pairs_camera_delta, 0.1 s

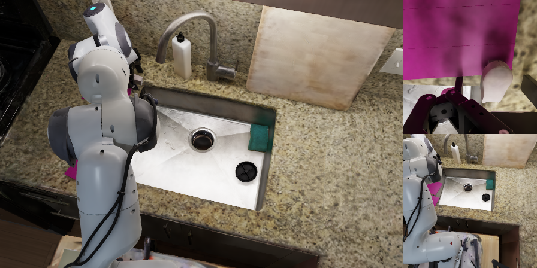R -240 -206 1244, 20 45 87, 17 -89 43, 70. Camera 1023, 0 -46 -89

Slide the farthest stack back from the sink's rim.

position x=+1 y=+8 z=-4 rotation rx=+0.6 ry=+1.7 rz=-0.8 grip=-1
